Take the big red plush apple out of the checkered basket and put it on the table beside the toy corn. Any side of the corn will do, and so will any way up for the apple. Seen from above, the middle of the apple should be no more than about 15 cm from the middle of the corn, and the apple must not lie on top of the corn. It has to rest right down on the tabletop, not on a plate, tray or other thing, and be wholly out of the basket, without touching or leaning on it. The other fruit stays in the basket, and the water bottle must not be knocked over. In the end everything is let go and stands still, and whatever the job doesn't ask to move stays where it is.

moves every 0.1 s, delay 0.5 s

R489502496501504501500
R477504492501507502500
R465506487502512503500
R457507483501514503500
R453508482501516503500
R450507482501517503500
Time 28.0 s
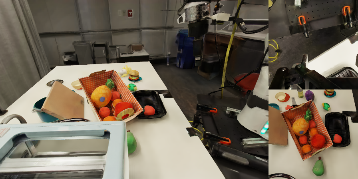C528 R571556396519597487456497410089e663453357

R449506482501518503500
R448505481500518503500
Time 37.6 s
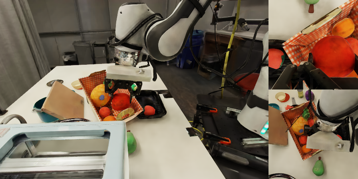C528 R487583372483599504402484491070e595455371

R505499498498498498490
R505498498498498498490
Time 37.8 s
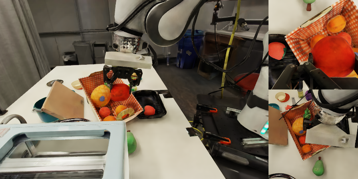C528 R487574372483598505402483491070e601452370

R504498498498498499490
R503497499
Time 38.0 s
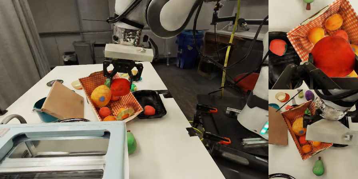C528 R487570372483598506402483491070e603451369

R502497499
R501497499
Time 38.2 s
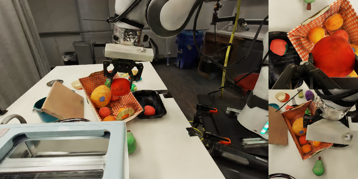C528 R488570372483598506402484491070e604451369

R501497499
R501497500
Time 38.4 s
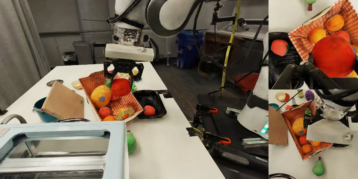C528 R488570372484599505402484491070e604451369

R501498500
hold
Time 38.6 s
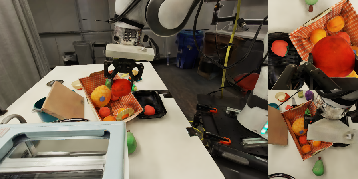C528 R488570372484599504402485490070e604451369

hold
hold
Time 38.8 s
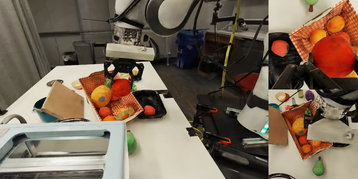C528 R488570372484599504402485490070e604451369

hold
hold
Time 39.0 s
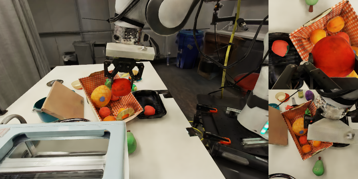C528 R488569372484599504402484490070e604451369

R504498512
R508494523
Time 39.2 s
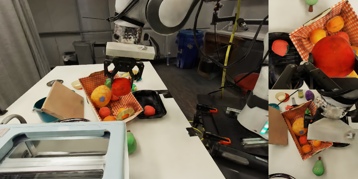C528 R488569372484599504402484490070e604451369

R511491535
R514488543500501500490
R516487546500502500490
R516488545501503500490
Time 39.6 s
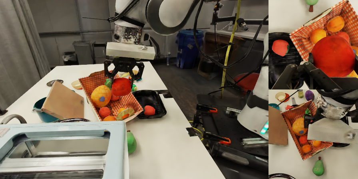C528 R489569372484599504402485490070e604451369

R516489544501503500490
R515491542500503500490
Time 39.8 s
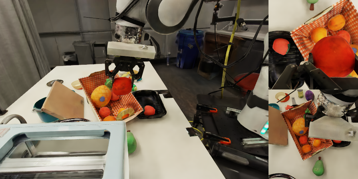C528 R489569374484599503402485490070e605450369

R515492542500503500490
R515493544500504500490
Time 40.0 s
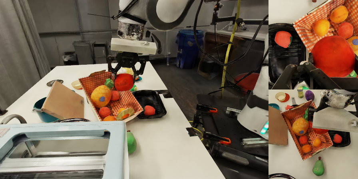C528 R491567381484599503402485490069e607450369

R515494544500504500490
R515495544500504500490
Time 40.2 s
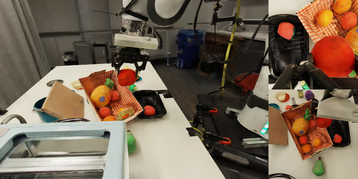C528 R494565388484599504402485492069e609449370

R515496544500503500490
R514497544500503500490
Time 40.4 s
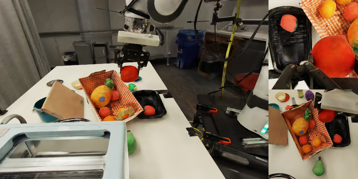C528 R496564394484599504401485493069e611449370

R514498544500504500490
R514499544500504500490
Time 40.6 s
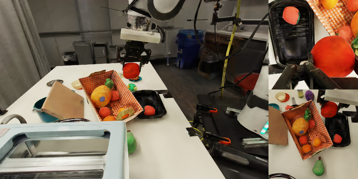C528 R498563401484599504401485495069e612448371

R513499544500504500490
R513499545500503500490
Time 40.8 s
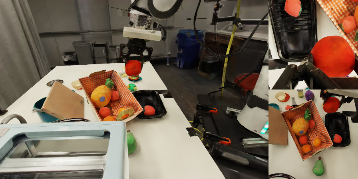C528 R500562408485599504401485498069e613448371

R512500545500503500490
R510500546500504500490
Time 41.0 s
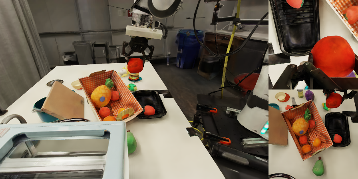C528 R503562415485599505401485499069e614448372

R508500547500504500490
R507501548500504499490
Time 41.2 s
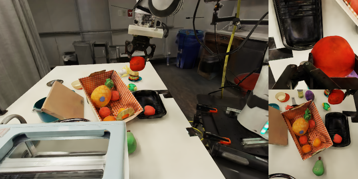C528 R505562421485599505401484502069e614448373

R506503549500503499490
R505506550500503499490
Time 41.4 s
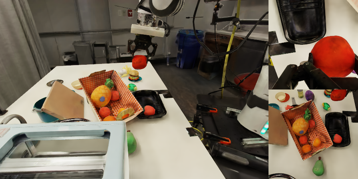C528 R508562427485599505401484503069e614448374

R503511550500503499490
R503516550500503499490
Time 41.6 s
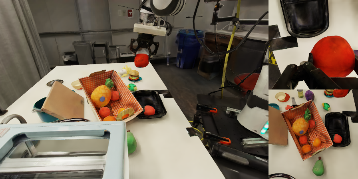C528 R511561434484599506401484505069e615448375

R502523548499503499490
R501530546500503499490
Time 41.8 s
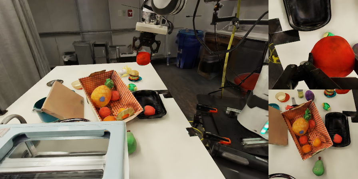C528 R514561440484599506402484507069e615448376

R498538541500503499490
R496544536501503500490
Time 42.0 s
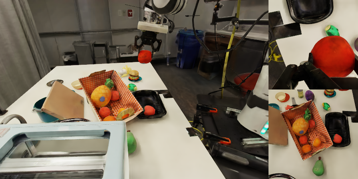C528 R516560446484599507402484509069e615449377

R494550528
R493552523501502500490
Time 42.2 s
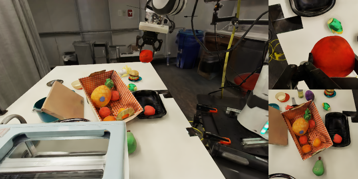C528 R518562452485599507402484511069e613449379

R492553517
R492554514
